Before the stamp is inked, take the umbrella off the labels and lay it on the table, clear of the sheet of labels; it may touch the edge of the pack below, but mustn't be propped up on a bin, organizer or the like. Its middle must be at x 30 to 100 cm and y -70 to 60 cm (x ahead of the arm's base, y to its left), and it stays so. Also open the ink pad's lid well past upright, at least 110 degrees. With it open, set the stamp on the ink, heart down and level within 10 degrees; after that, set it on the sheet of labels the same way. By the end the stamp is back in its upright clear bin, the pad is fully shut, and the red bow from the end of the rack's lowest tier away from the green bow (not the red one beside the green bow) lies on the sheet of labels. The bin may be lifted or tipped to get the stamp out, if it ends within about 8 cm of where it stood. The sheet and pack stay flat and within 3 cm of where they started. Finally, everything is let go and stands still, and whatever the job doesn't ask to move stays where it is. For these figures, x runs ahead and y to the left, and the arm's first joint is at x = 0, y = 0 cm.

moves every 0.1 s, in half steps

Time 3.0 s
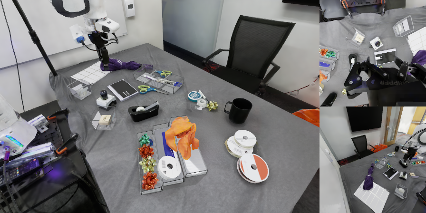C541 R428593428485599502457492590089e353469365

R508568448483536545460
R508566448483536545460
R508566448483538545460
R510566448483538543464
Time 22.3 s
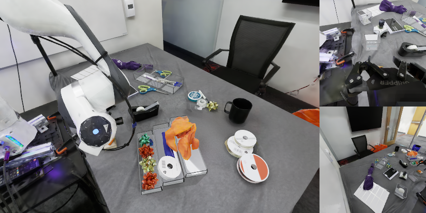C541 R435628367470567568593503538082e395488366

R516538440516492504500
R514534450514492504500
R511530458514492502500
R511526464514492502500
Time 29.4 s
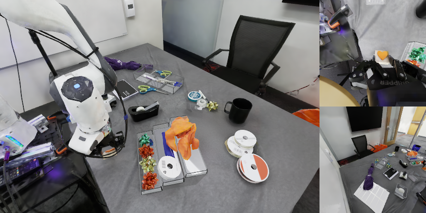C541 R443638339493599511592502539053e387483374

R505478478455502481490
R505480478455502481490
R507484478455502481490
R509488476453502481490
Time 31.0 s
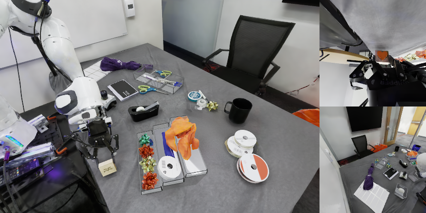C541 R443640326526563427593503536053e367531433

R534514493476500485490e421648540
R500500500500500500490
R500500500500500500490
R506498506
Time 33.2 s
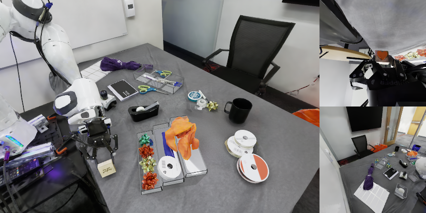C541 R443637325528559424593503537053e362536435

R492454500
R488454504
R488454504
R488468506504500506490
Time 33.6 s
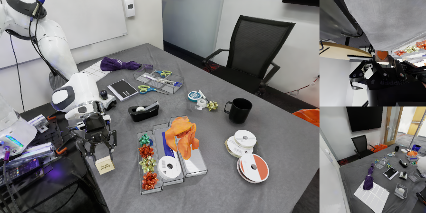C541 R443630324528558424593502536053e358533436

R488482504504498506490
R490494504504498506490
R492498502502498506490
R494498502
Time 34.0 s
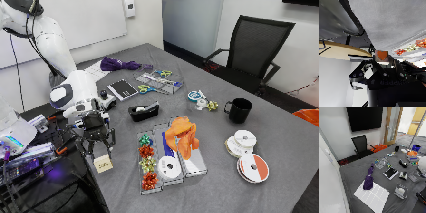C541 R442629325528559424593502536053e357531436

R496498502
R496498502
hold
hold
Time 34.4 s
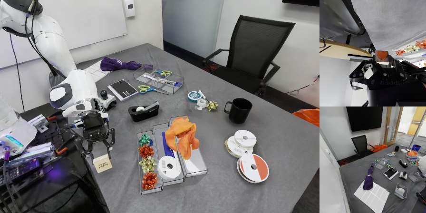C541 R442629325527560424593504537053e357530435

hold
hold
hold
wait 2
Re514480492
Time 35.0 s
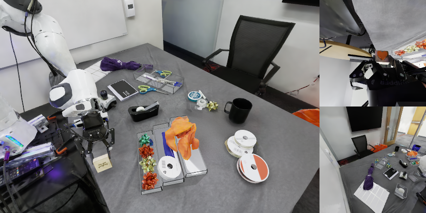C541 R442629325527560425593505537053e357528435

Re522462485
Re529448477
R498502500504502496490e535442473
R498504502506502496490e537442471
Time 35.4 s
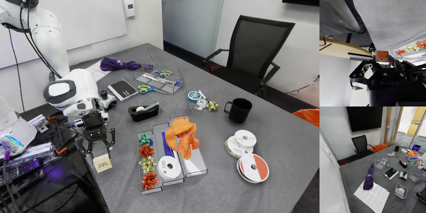C541 R442628325527558423593506537053e360524433

R498506502506502496490e537446469
R498506502e537450469
Re535454469
hold
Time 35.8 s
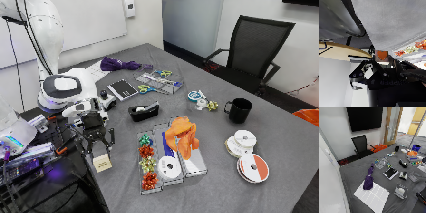C541 R441630326527562426593503536053e364516429

R506494494
R508492492494498500490
R504492492492498502490
R500494490492498502490
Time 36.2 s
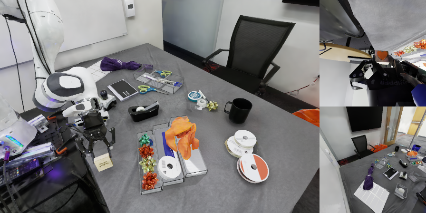C541 R442629326527562426593502536053e366514427

R500494490492498502490
R498496492494498502490
R500496494
R500498494
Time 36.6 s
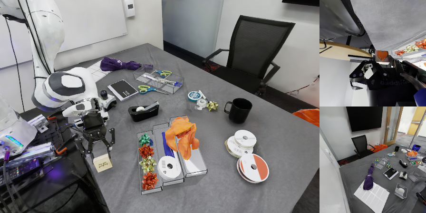C541 R442629325527560425593503536053e366514427

hold
hold
hold
hold
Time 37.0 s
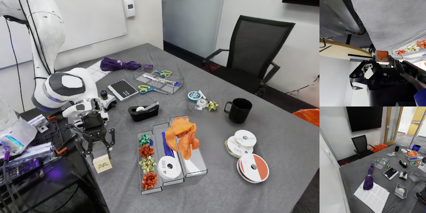C541 R442629324527560424593504537053e366515428

R500502504
R500502504
R498502504
R498502504
R498502504
R506518506494502496490
R516534506486502492490
R520546505482502489490
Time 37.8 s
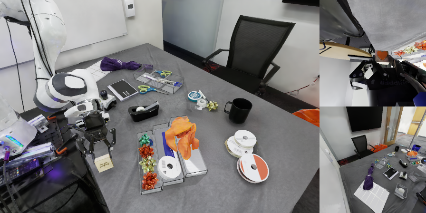C541 R442631326528558424593503536053e366518429

R522548499482502489490
R518534493484502492490
R514528488488502494490
R510524488492504496490
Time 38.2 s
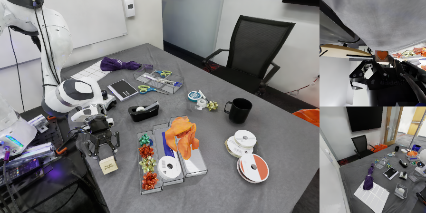C541 R445637327531552420593502537053e365528433

R506524490494504496490
R502518490496504498490
R500518490
R500520488
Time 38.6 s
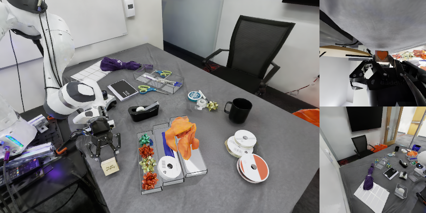C541 R445639327532550420593501537053e365532434

R500522490498506498490
R500526490500506498490
R498520490
R498514488
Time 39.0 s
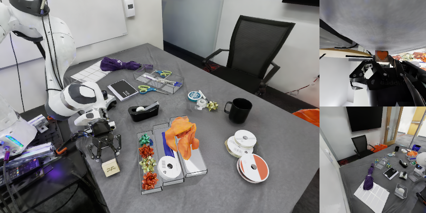C541 R445641327532550419593501537053e365534434

R498510488
R498508490
R498508492
R498508492
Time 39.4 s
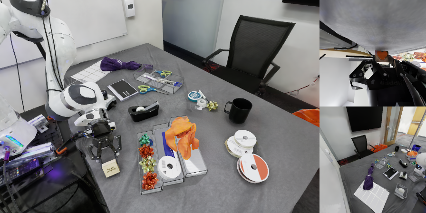C541 R445642327531550419593500536053e366535434

R498508492
R498504494
hold
hold
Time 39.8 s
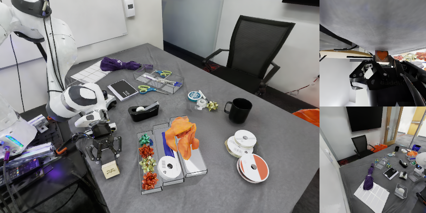C541 R445642326530550419594499535053e367535434

hold
hold
hold
hold
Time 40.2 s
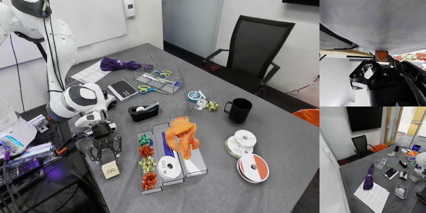C541 R445642326530550419594501535053e367535434

R498500500500500502514
R500500500500500502505
R500500500500500500505
hold
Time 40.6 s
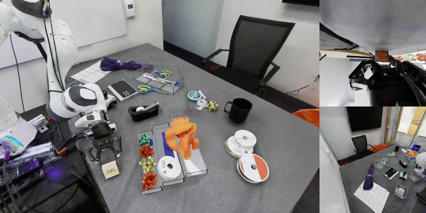C541 R445643326530550419594501535058e367535434

hold
hold
hold
hold
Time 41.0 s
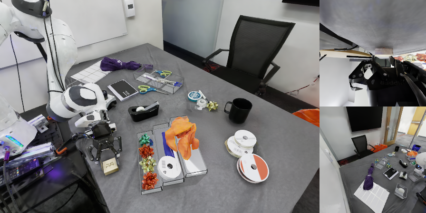C541 R445643326530550419594501535058e367535434

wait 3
R504498510
R505498520
R507498528
R507498536
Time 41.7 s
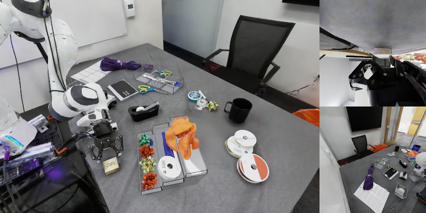C541 R447643327530549418594501535058e367534433

R499486530516500506500
R493474520532500513500
R488458510543500519522
R482452503555502524523
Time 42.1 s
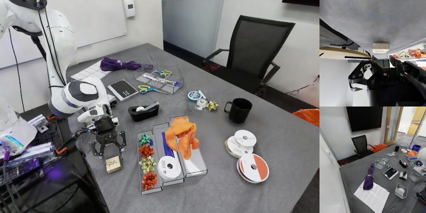C541 R449638328530556423593501536065e369524429

R478430513561498526520
R479412531563494526511
R478392553565488526500
R478384575569484526500
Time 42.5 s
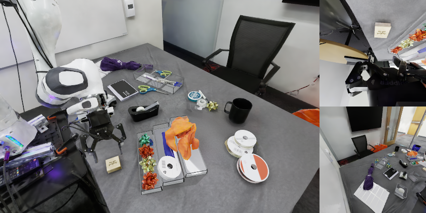C541 R451620321524570433592504538081e373498411

R475430593563488520500
R470486617560490516500e423342270
R466536619552490516500
R473542589536492511500
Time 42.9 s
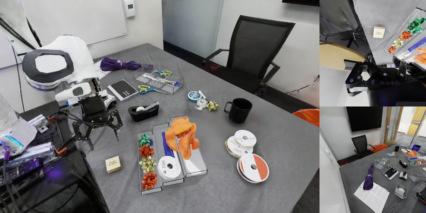C541 R449613329521583449591502540081e363476387

R486524554520492507500
R495510530510494502500
R499504520504494502500
R500500514
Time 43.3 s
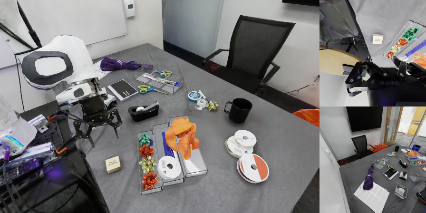C541 R448615334520587455591501542081e363473380

R500500510
R502498504
R500500500
hold
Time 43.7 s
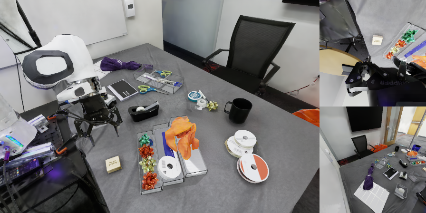C541 R448615335520587455590501544081e363473379

hold
R506498500e500502504
R520492509498496498500e502504510
R543484521494492496500e505506518
R573474542492486496500e507512530
R600466565490480494500e513518544
R617460586488476494500e516524557
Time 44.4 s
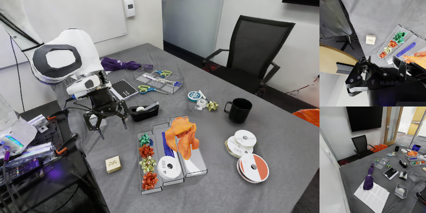C541 R457612342526586456586500551081e363474381

R629462608484474494500e520532571
R630468636484470494500e523540583
R627482670486466496500e527548591
R614500704488462500500e531556597
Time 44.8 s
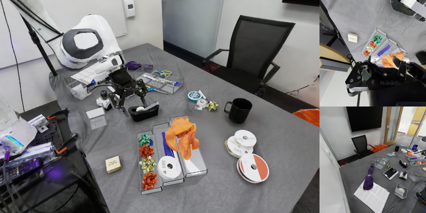C541 R475605366536584459576499564081e365477388

R595522733490460504500e533564599
R568546760494458508500e537570599
R539568783500456514500e539576597
R520566699500470512500e532564577
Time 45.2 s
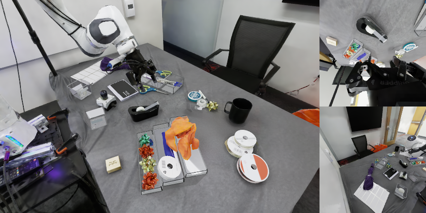C541 R485607407542585469560499580081e368483398

R496582708504470516500e534566573
R469596729507468522500e538570567
R434610778515462528500e542576567
R442594708511474524500e534564555
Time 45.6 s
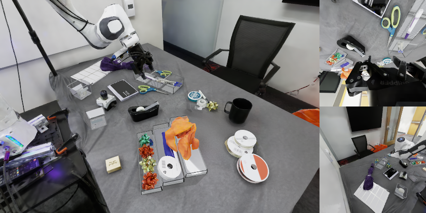C541 R479613444540590482544498590081e370490405

R417600716515474528500e534568555
R395602723519472533500e538572551
R415590667515480528500e535562541
R392586683519478533500e535566541
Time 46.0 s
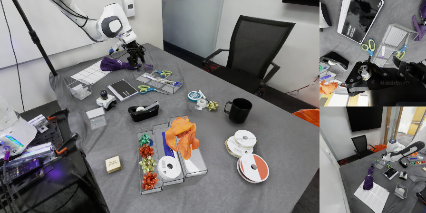C541 R466619476531595497531493595081e373495411

R372580694523478537500e535568541
R345572715527476543500e539572539
R381566654519484535500e533562533
R382556644521486535500e533562531
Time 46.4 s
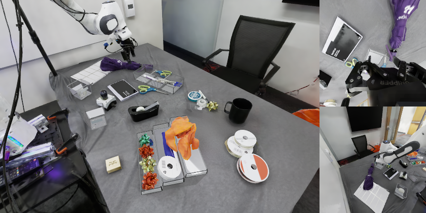C541 R447620505516598512520484597081e374500414

R386548635521486537500e533560527
R378538634523486539500e535560525
R384532623523488537500e531558523
R403534597519492533500e527552521
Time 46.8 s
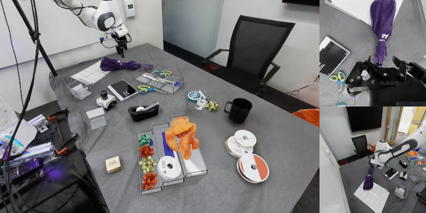C541 R431617525502597525514475596081e376504416

R432542562511496526500e525546519
R459552531505500520500e524542517
R474560511501502518500
R480562499500504516500
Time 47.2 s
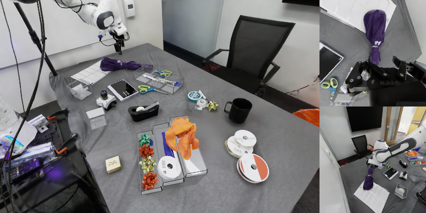C541 R427615531498596529512471595081e377505417

R478562497498504514500
R476560497498504514500
R474560497498504514500
R480554497498504512500
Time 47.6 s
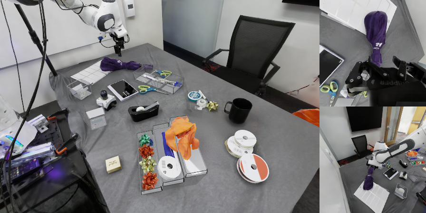C541 R425619531494596529515473595081e378507417

R490538500500502508500
R498518502
hold
R502492502
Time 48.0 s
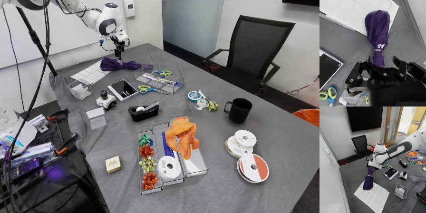C541 R425624531491595528516473595081e380510418

R500490500
R498494498
R496496494
R498498494
R498498494
R498498494
R498498494
R498498494
R496526502
R496556508498502498500
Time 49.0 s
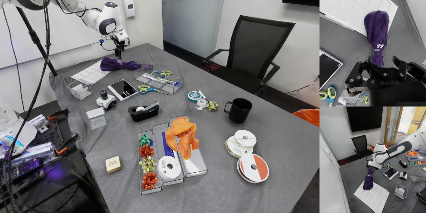C541 R424624531491595529516473595081e380511419

R495582518500504498500
R499578522
R505580532502506496500
R509572538502506496500
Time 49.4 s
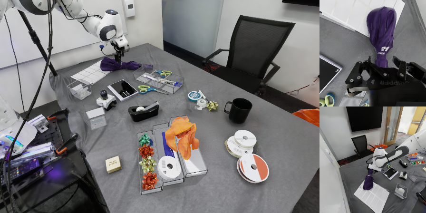C541 R422633531490596527516475595081e380515421

R511566540504506496500
R513554538504506496500
R513550536504506496500
R513544534504506496500
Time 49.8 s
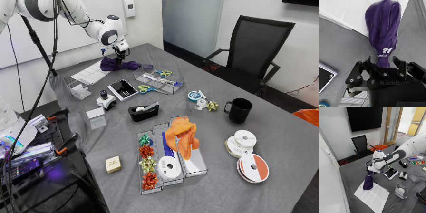C541 R422640533490596527516475595081e381520423

R513538532504506496500
R513536532502506496500
R511534530502506496500
R511534528502506496500
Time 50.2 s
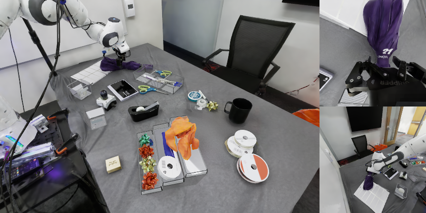C541 R422643535490596528516474595081e381524424

R509536526502506496500
R511532524502506494500
R511526522502506494500
R511520522502506494500
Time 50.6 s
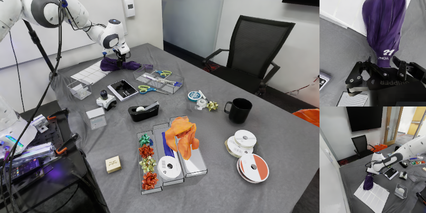C541 R422645535490596528516474595081e381526425

R511516520502506496500
R511516518502506496500
R512516516502506496460
R508512510500504496460
